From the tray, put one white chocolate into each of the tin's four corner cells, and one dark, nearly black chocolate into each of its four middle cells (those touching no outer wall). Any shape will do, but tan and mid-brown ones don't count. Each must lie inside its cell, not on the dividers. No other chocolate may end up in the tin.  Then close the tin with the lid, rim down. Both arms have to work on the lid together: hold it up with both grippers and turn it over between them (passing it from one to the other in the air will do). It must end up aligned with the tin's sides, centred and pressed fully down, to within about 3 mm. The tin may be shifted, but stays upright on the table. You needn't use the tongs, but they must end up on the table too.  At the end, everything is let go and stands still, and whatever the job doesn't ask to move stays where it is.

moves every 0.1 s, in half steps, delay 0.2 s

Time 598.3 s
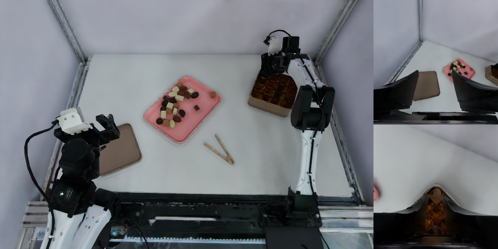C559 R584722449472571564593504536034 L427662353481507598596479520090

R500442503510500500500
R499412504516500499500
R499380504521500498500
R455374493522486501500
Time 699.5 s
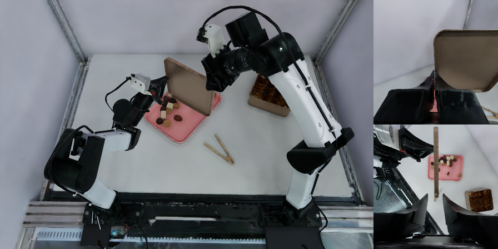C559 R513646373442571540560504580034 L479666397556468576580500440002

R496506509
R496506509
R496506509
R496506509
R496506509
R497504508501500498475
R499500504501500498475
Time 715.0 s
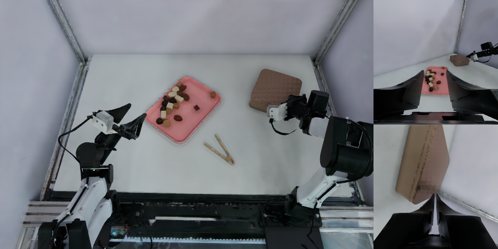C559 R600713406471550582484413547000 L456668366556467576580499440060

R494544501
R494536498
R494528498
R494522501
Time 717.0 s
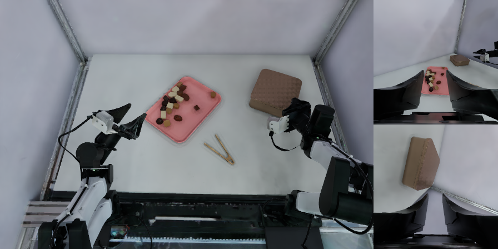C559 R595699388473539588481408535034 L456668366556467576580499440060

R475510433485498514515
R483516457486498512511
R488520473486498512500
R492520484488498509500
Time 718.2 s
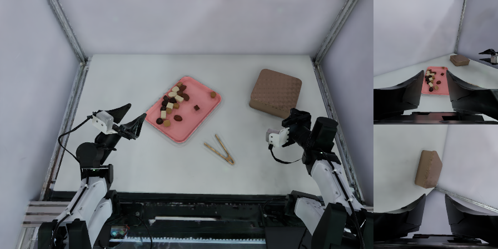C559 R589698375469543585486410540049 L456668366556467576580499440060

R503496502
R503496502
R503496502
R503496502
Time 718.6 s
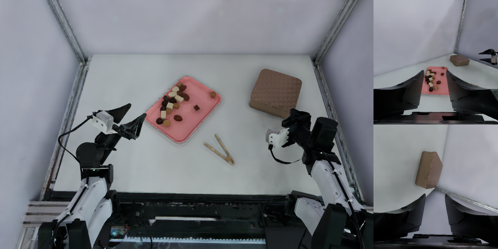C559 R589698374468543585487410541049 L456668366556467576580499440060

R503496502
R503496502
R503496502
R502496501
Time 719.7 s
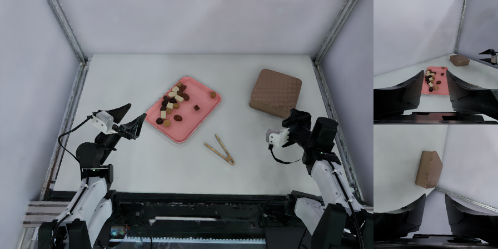C559 R589698374469543585487410541049 L456668366556467576580499440060

hold
R502496501
done
